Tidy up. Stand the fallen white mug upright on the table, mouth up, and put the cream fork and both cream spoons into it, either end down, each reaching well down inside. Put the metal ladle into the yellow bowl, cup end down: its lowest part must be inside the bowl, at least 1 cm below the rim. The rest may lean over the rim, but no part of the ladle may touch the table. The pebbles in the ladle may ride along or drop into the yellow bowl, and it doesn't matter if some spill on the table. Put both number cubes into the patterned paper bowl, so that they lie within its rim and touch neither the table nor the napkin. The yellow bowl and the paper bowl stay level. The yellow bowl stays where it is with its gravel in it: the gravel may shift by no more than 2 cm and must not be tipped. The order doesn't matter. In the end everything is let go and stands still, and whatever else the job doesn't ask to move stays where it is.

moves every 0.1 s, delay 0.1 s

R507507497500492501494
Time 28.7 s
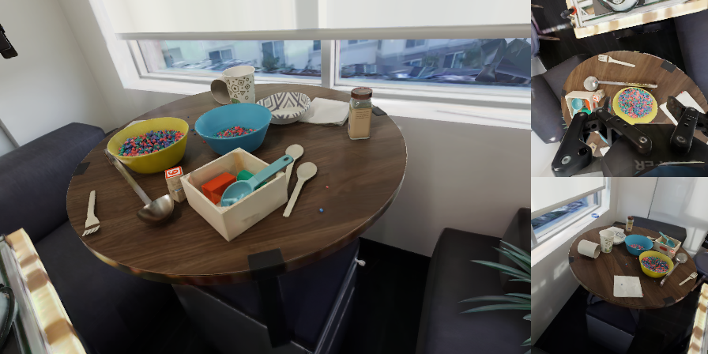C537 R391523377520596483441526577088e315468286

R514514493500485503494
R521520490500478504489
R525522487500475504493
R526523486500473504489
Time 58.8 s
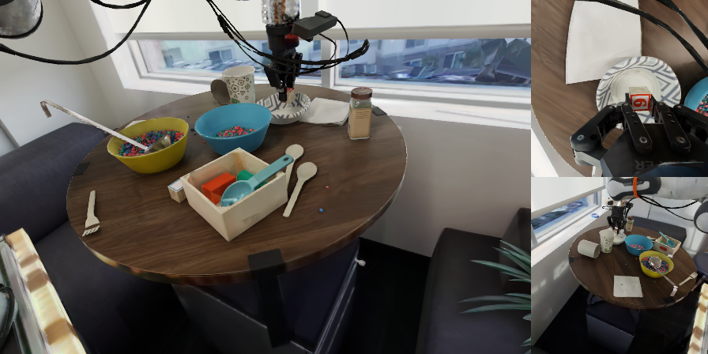C537 R503577435499600499442498419030e404497370

R498515496
R498513498
R498511499
R499511500
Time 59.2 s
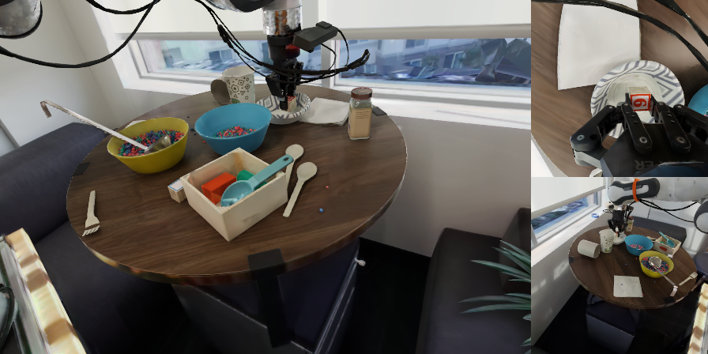C537 R503581433499600499442498419030e403497370

R499511500
R500509500
R500509501
R500510501
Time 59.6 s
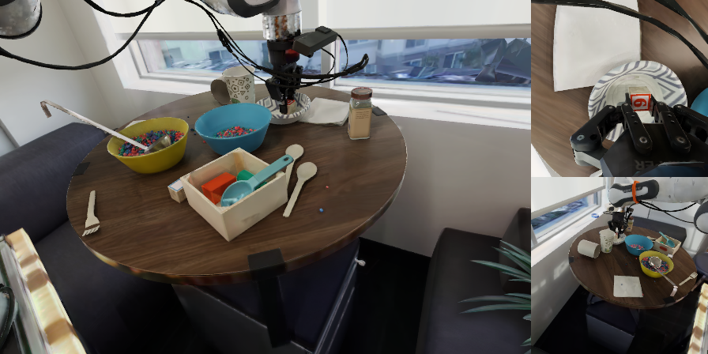C537 R503583433499600499442498419030e403497370

R500509501
R501507501
R501505501
R501504501501499498516
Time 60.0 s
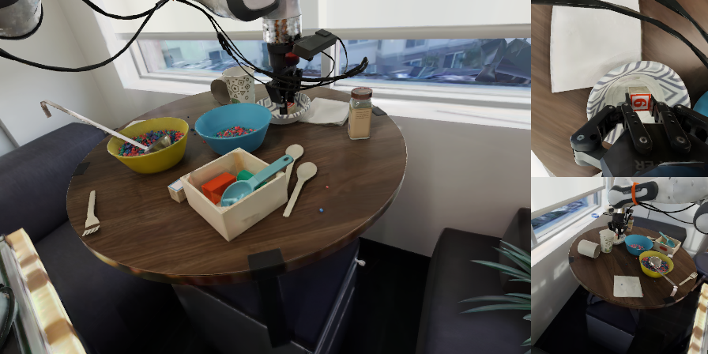C537 R502585433499600499442498419030e403497371

R501503501501499498516
R501503501501499498516
R500503500501499499509
R499501499
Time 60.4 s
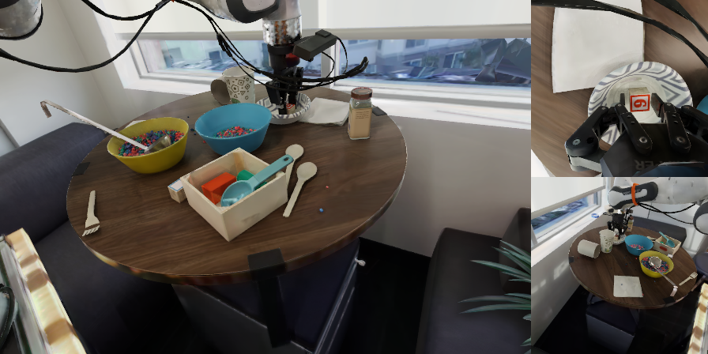C537 R503586433500600499442499418046e403498371

R499500499
R499498499
R498497499
R498497499
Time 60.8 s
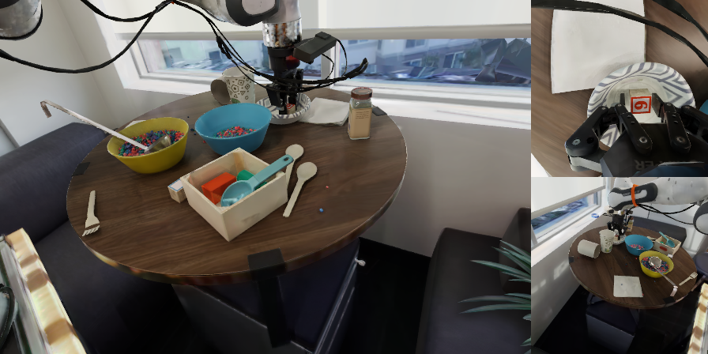C537 R503587433500600499443500418046e403497371

R498497499
R499498499
hold
hold
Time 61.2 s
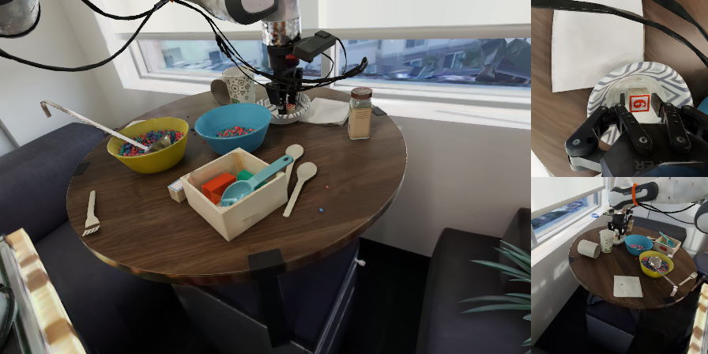C537 R503586433500600500443500418046e403497371

hold
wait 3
R500481501500500500506
R500462500500500500506
R495444493
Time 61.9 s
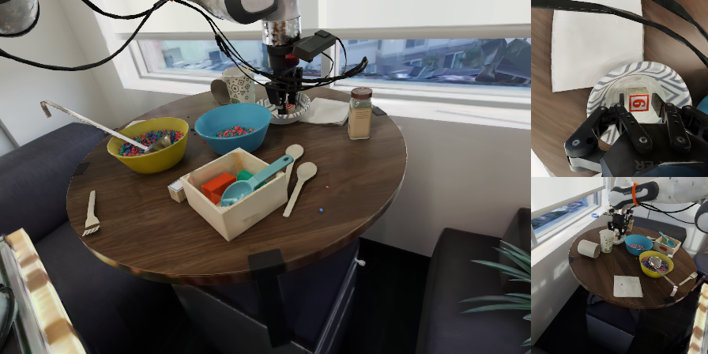C537 R503585433500600500443500418050e402496370

R489433485
R482442473498501501500
R475457463497502501500
R470471456496502501500
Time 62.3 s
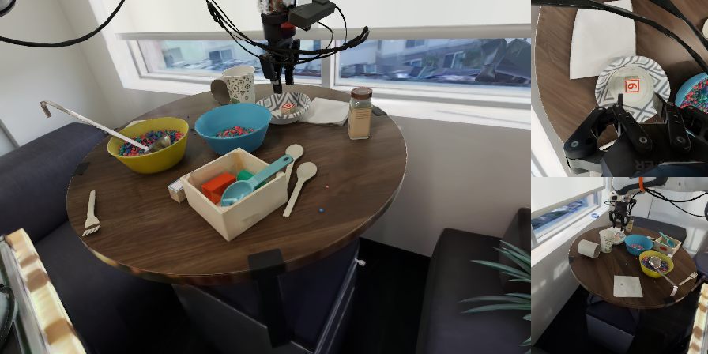C537 R501567432501600503442503418052e399488367

R474486464496501501500
R473494463497501500500
R474499461497501499500
R471501456497501499500
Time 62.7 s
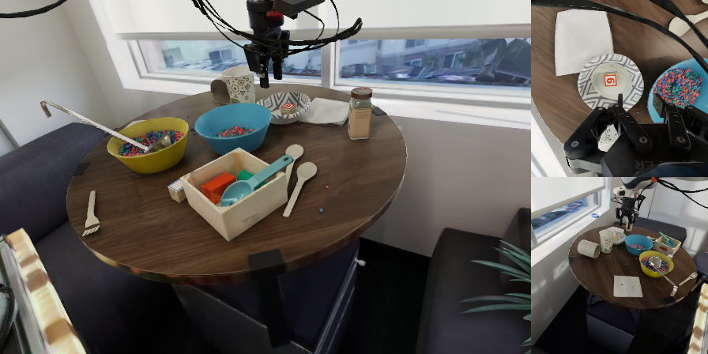C537 R494562423499600502441501419052e392477361

R477499464e480469471
R476497463e480469466
R475495462
R472495459
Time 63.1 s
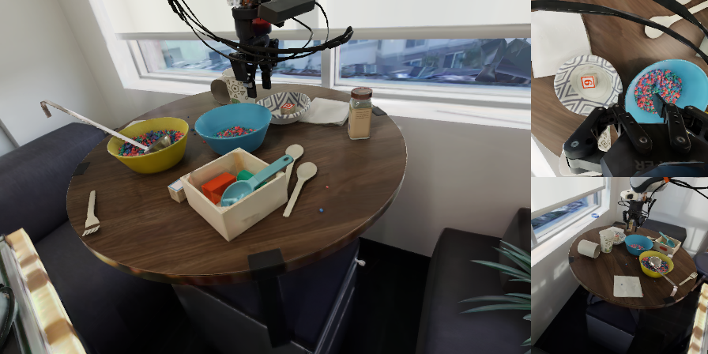C537 R487563413498600500441499419052e386469355

R477495468
R475494468500503498500
R475494466499503497500
R473495460499503497500
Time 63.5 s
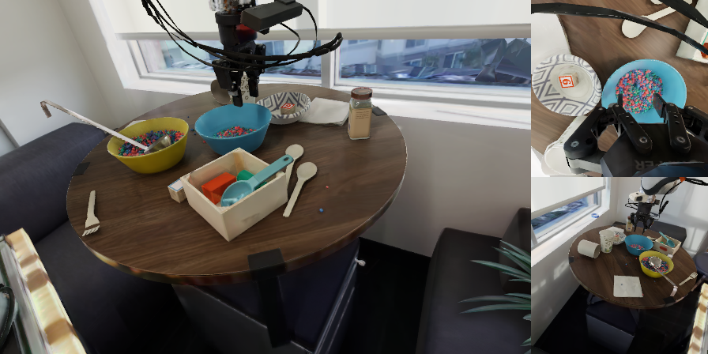C537 R479563403497600500441499419052e381462345

R479495468499503497500
R479494466500503497500
R478493464500504497500
R476494459499504497500
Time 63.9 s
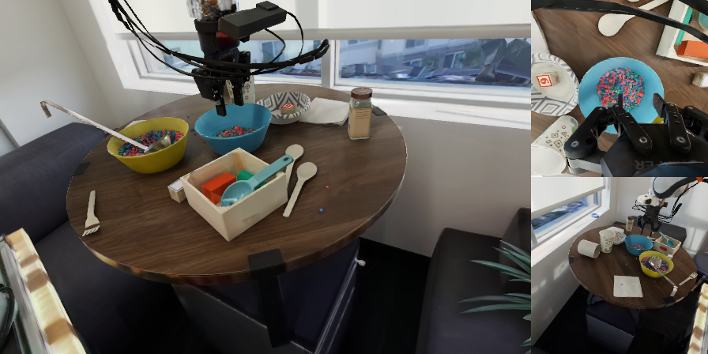C537 R472563394498600500441499419052e376457335

R482493468500504498500
R481492467500504497500
R481492465500504497500
R479493460500504497500
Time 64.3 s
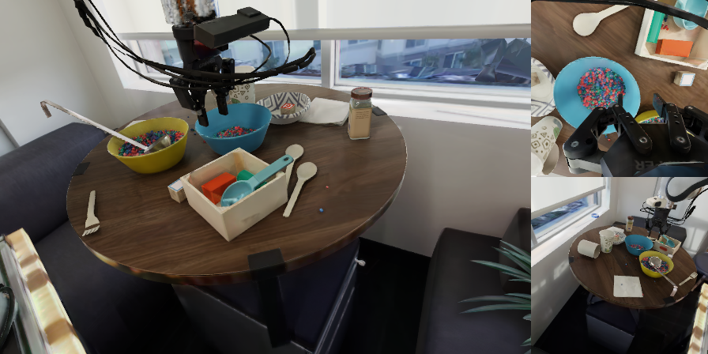C537 R464563385497600500440498420052e371454324

R485493468500503497500
R485493466501504497500
R484494463500504497500
R484495460500504496500
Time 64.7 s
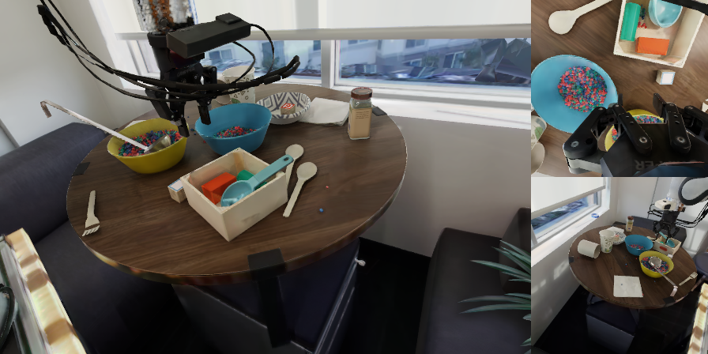C537 R456563377497600500440498420052e367453313

R488494466500504496500
R491498472501504496500
R494501477500504496500
R497504479499504496500
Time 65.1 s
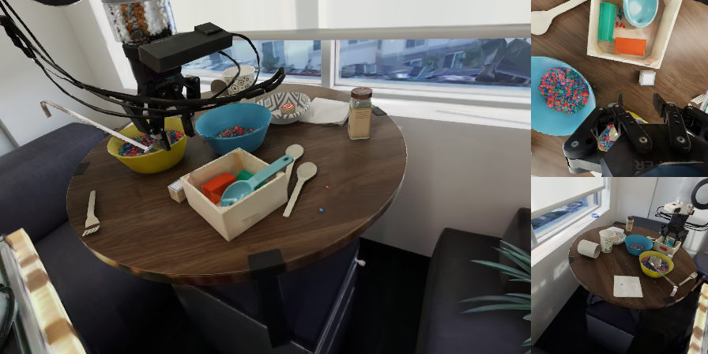C537 R450565368497600501439498421052e362453303

R500505481499504496500
R503504484499504496500
R506501485499504496500e491500497
R507500486498504496500
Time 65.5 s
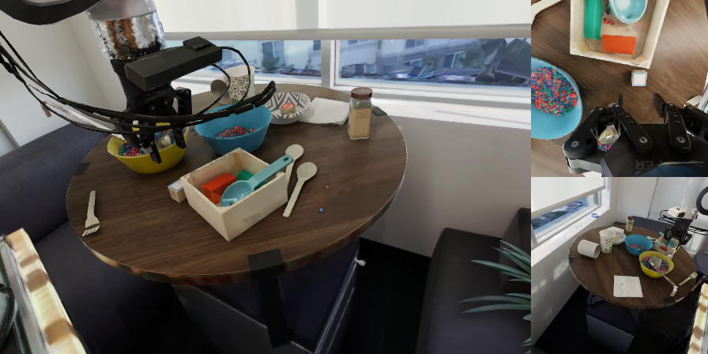C537 R446568364497600501439499421052e360454300

R508499486498504496500
R508499487499504496500
R508499487499504496500
R509496489499503496500
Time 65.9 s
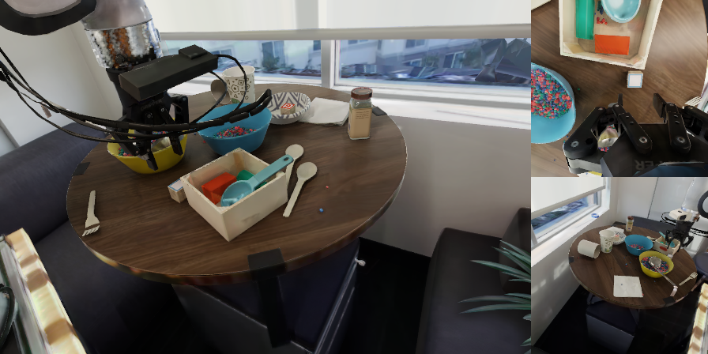C537 R445570362497600501438499421052e358454299

R510494490498503496500
R512493492498503496500
R513493493498503496500
R513493493498503496500
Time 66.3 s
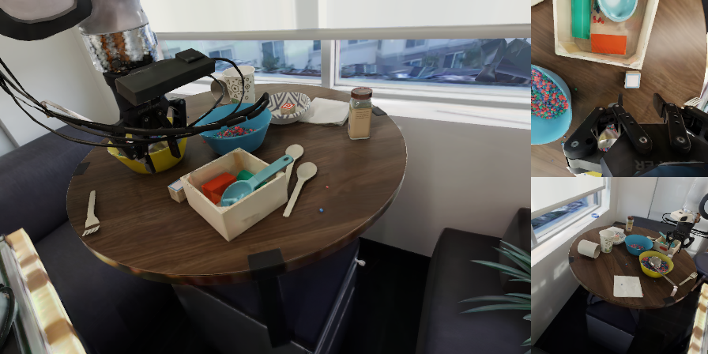C537 R444571362497600501438499421052e357454298

R513493492498503496500
R512493493499503497500
R509494496499502498500
R506496499
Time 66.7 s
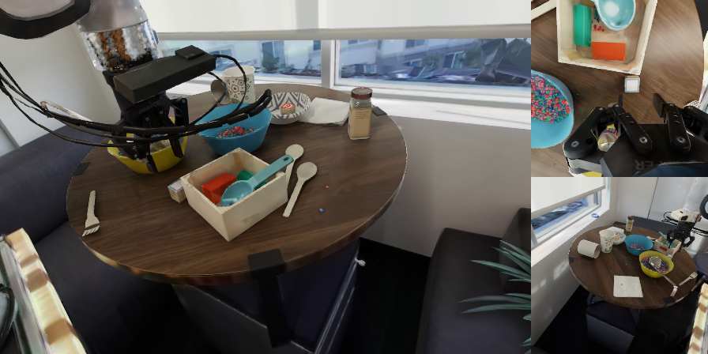C537 R446570360500600500437500422052e357454298

R504498500
R501499501
hold
hold
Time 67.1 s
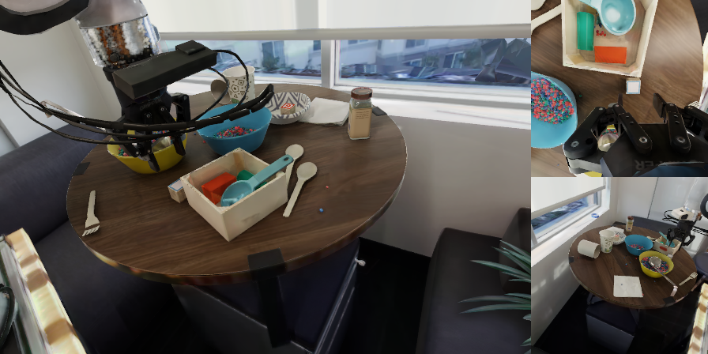C537 R447569360501600500436501423052e357454298

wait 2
R500516500
R500527500499499501500
R500528500
R500532501
R500530502
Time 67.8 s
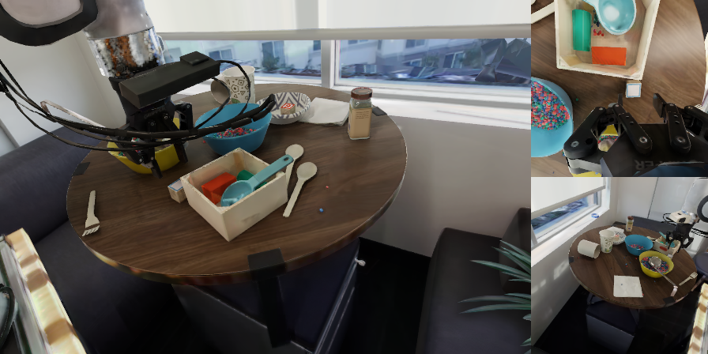C537 R447573359500600498436499423052e359453301

R499528502503498500500
R499521503503498501500
R498518504504498501500
R498516505504498501500
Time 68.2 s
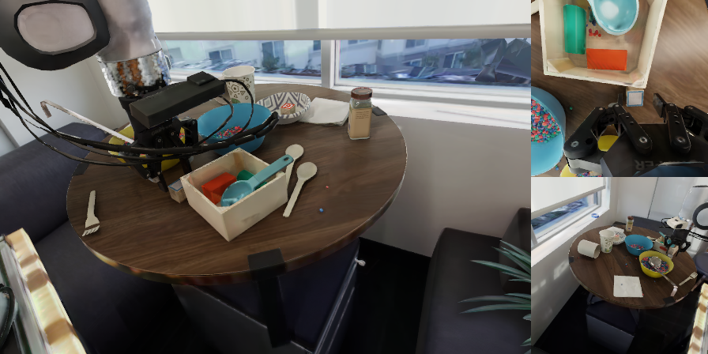C537 R448580359501600496436497423052e362453306

R497515505504498501500
R496515505504499501500
R496513505504499501500
R496513505504499501500
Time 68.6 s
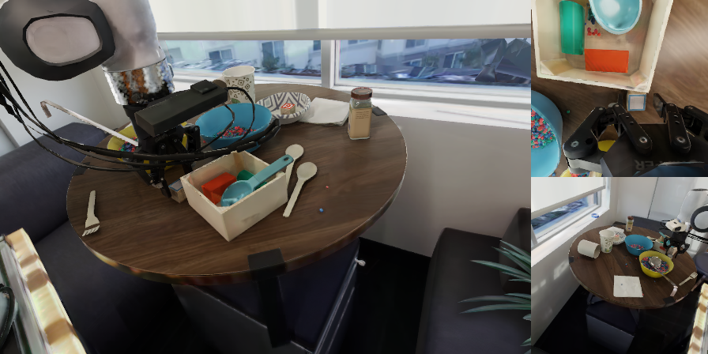C537 R448583359501600496437497423052e364453308

R497513505504499501500
R497511505505499501500
R497509504504499501500
R497506504504499501500
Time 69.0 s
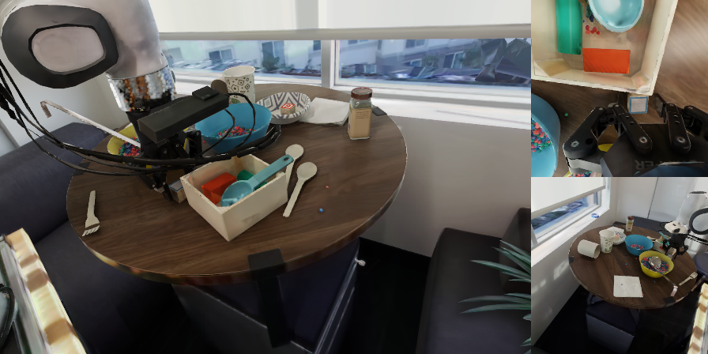C537 R448585359501600496437497423052e365453310

R496505504504499501500
R496504505504499501500
R497504505505499500460
R497503504504499500460
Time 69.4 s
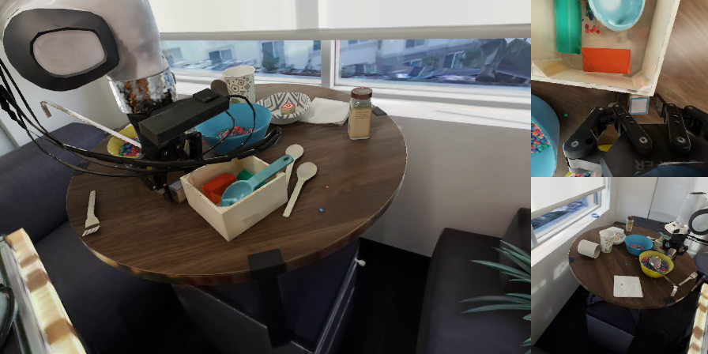C537 R448586359500600497437498423050e365453310

R497502502502499500460
R497501501501499500462
R498499501501499500471
R498499501501500500471
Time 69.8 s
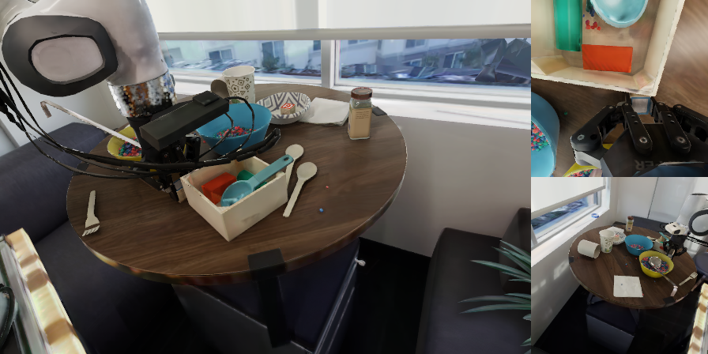C537 R448587360500600499437500422029e365453310

R498499500501500500471
R498499500
hold
hold
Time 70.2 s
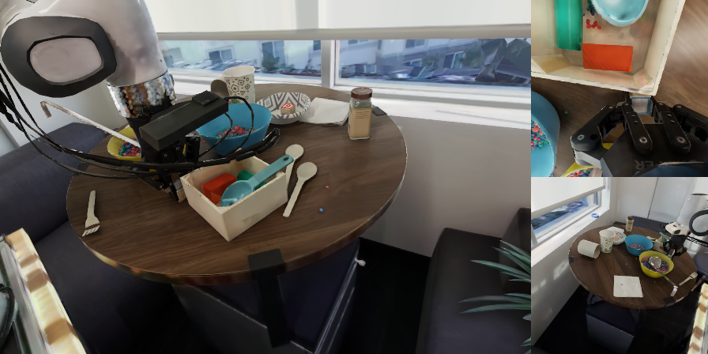C537 R447587360500600500438500422029e365453309

hold
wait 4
R501488500
R501476500
R502454502
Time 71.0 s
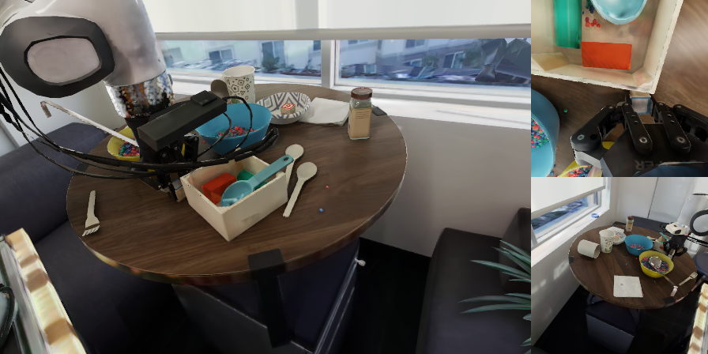C537 R447586360501600501438501422029e364453308

R503434502
R512439513
R519452522497501499490
R524469528496501499490
